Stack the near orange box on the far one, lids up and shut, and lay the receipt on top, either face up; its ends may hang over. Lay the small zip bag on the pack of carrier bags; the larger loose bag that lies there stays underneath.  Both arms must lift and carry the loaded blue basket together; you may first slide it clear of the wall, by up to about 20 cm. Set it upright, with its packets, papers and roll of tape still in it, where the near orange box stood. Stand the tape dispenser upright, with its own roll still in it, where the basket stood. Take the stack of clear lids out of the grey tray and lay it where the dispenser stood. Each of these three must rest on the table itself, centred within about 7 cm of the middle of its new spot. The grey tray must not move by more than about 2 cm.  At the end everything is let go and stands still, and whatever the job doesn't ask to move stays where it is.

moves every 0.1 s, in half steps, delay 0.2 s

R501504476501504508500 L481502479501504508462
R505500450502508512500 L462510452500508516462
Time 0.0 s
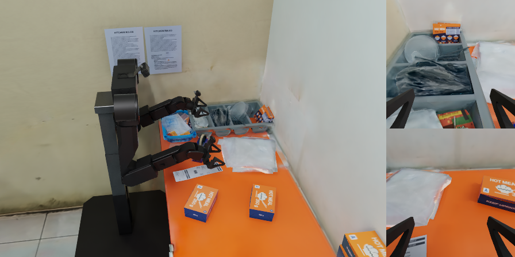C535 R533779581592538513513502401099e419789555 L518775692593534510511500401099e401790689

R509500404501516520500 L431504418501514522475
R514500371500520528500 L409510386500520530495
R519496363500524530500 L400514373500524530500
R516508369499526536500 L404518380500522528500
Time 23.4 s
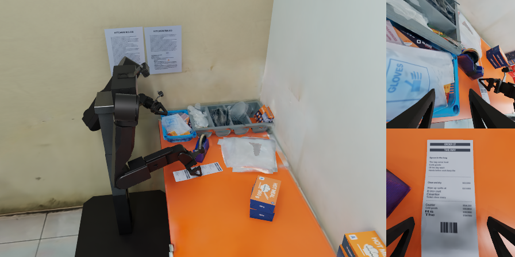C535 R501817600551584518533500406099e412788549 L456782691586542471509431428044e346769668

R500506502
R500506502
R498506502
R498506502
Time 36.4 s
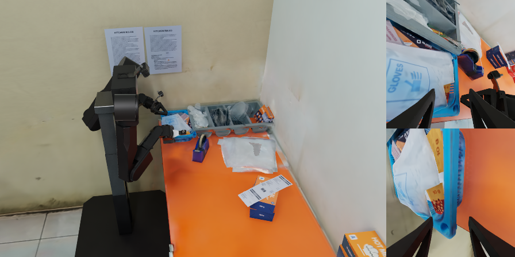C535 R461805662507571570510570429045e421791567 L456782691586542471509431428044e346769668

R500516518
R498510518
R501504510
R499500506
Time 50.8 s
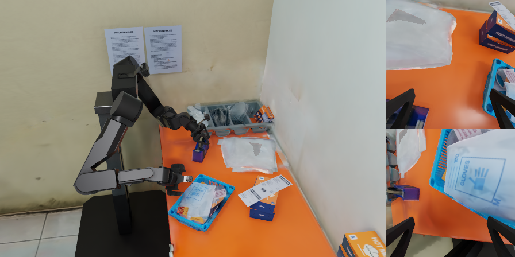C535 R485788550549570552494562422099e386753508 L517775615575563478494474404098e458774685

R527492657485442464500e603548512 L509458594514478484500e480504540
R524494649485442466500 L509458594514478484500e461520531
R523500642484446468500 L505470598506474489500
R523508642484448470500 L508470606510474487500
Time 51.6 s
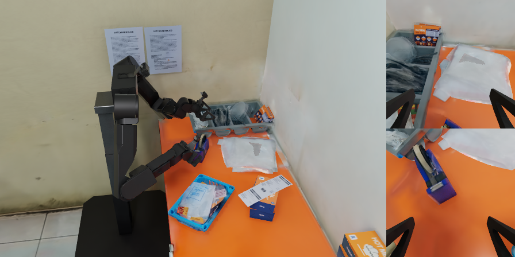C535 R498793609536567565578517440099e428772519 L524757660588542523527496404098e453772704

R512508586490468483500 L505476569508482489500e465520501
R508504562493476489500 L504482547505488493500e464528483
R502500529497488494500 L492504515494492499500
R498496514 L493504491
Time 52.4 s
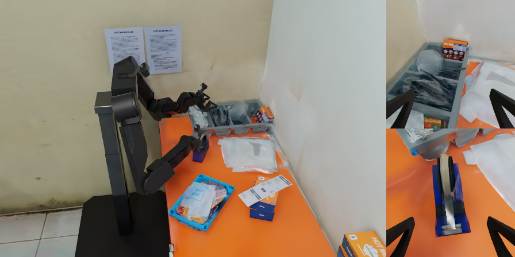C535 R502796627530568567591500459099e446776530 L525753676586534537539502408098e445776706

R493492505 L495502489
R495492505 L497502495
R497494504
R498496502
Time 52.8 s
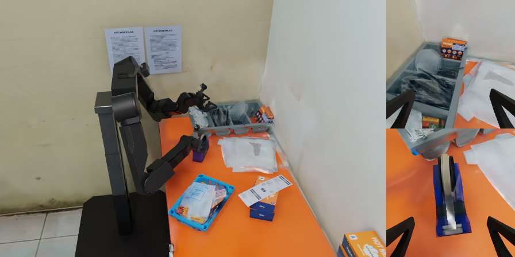C535 R502796627530568567591500459099e446776530 L525753674587534537539500408098e445776705

R498496502
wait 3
L499502504e495502503
L499508520499500506500e483506506
L498518542498502512500e466512509
L495526564496500514500e447516515
L487530583496500516500e435518517
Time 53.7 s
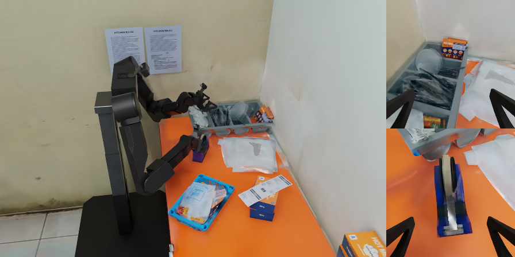C535 R501795628529568567592500460099e446776530 L525753676586536536538501408098e442777705

L481530596496502516500e424518522
L471522611497500510500e414516524
L463516610495502505500e410512524
L453508605496506501500e408508522
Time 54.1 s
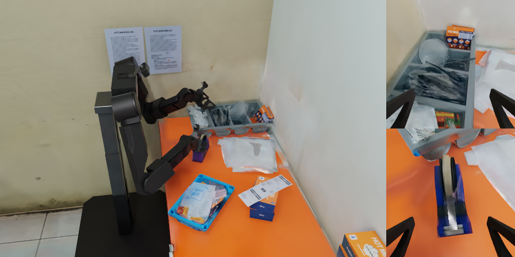C535 R501795628529568567592500460099e446776530 L522760692583548530534501406098e427782706

L448496602500506498500e411504518
L445486593503504494500e417500515
L449480580503504492500e428498512
L453478564505506493500e440494512
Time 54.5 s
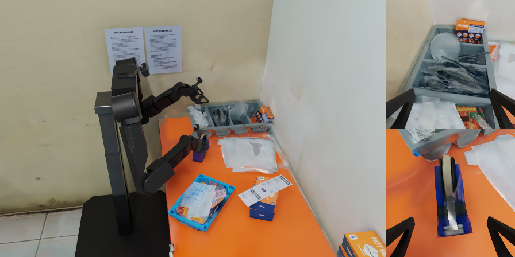C535 R501795628529568567592500460099e446776530 L514762707584549524528499404098e412784708

L463478549505504493500e454494512
L478484531505502497500e472494510
L490490515e490496511
L499494506
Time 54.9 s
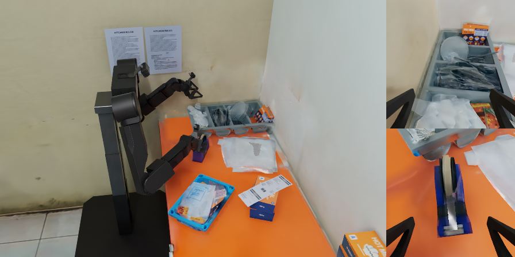C535 R501795628529568567592500460099e446776530 L506759718587544521524499403098e401784708

L500496502
L502496502
L502496502
L502496502
hold
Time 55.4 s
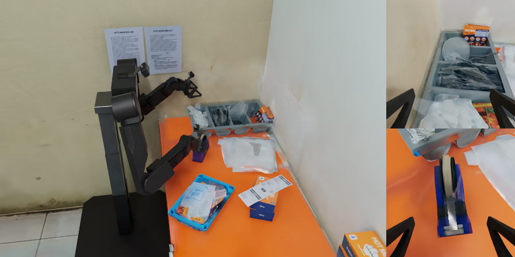C535 R501795628529568567592500460099e446776530 L506758719587544521524499403098e401784709

hold
hold
hold
R506514513491500505500
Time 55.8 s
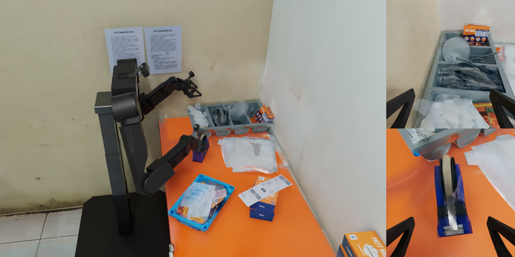C535 R501795628529568567592500460099e447776531 L506758719587544521524500403098e400783709

R510528528483500508500
R525544556472502512500
R535564565461504517500
R532566561470502514500
R526564546478502511500
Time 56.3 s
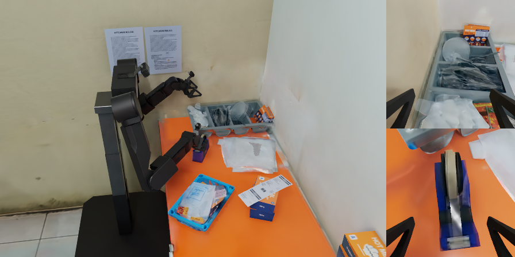C535 R502801634524579556592500460099e452778539 L506758719587544521524500403098e400783710

R516558514485504508500
R514542504494502503500
R510522499
R509516495
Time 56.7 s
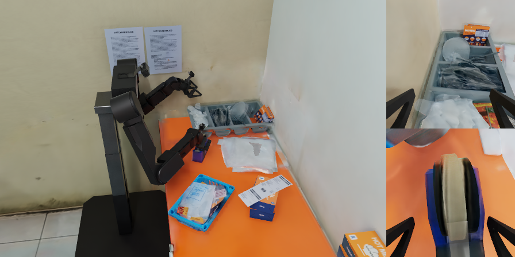C535 R505810643520586547592501460099e459779551 L506758719587544521524500403098e400783710

R509510495
R508508497
R508508497
R506506499
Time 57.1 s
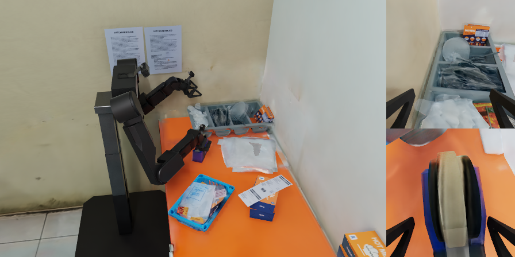C535 R506811642520586547591501460099e459779551 L506758719587544521524500403098e400783710

hold
hold
hold
hold
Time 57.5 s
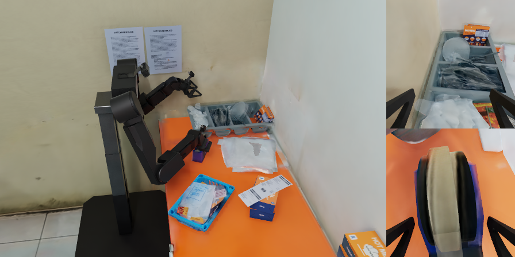C535 R507812642520587546591501459099e459779551 L506758719587544521524500403098e400783710

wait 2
R500500500500500500460
R500500500500500500460
R500500500500500500460
R498500500500500502460
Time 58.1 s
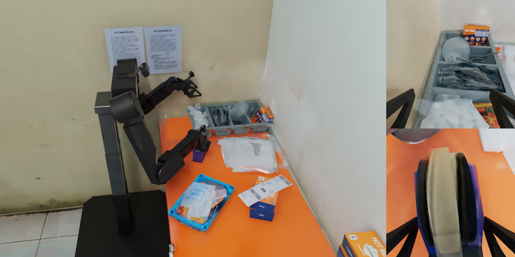C535 R507812642520587546591501459076e459779551 L506758719587544521524500403098e400783710

R498500500500500502460
R498500500500500500460
R500500500500500500460
R498488500
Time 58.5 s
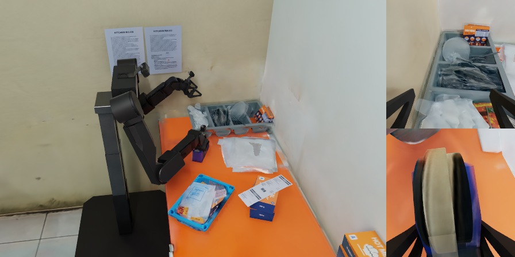C535 R507812642520587546591500459063e459779552 L506758719587544521524500403098e400783710

R498474500
R470456496502498498490
R445440492507496495490
R402440493513492492490
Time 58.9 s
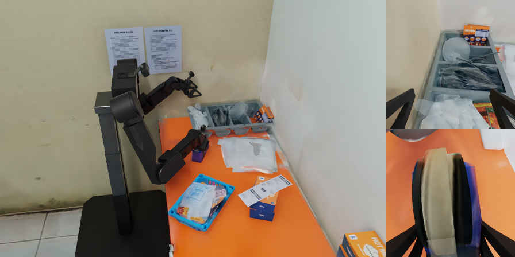C535 R506812641518588543591501459062e458780551 L506758719587544521524500403099e400783710

R373456486515488492490
R369474510511484493490e439516473
R381474546509484493490e462516511
R422466600507482495490
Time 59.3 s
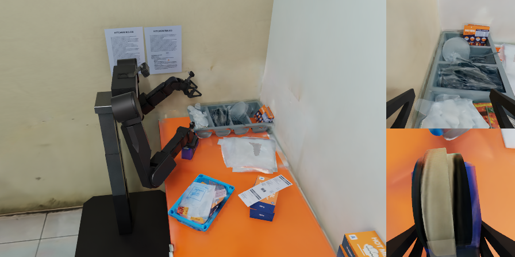C535 R488806641517586547593502463062e450783549 L506758719587544521524500403099e400783710

R453458635508482497490
R474464656508482497490
R490478642503484496490
R492490632498486498490
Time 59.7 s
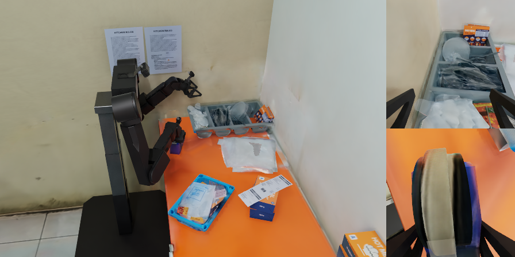C535 R472805658512586549597502474062e447786560 L506758719587544521524500403099e400783710

R487492636498486500490
R487496621500486500490e548468606
R496490570502492498490e551470555 Le498500498
R508492517e545478510 Le498500498
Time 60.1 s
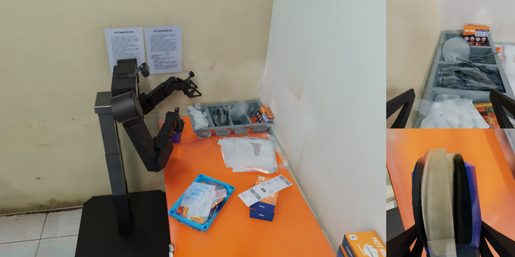C535 R468806684506587548599502484062e454784583 L506758719587544521524500403099e400783710

R512492498e531486492 Le498500498
R508492497e534484491 Le498500498
R510490497e533482492 Le498500498
R510488497e535482493 Le498500498
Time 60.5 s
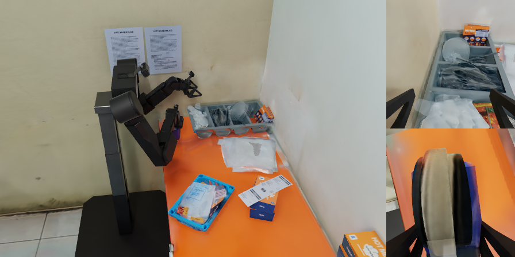C535 R468806689505588548599502486062e461780589 L506758719587544521523500403099e400783710

R502494533502496498490
R495506534
R492518529
R492520511
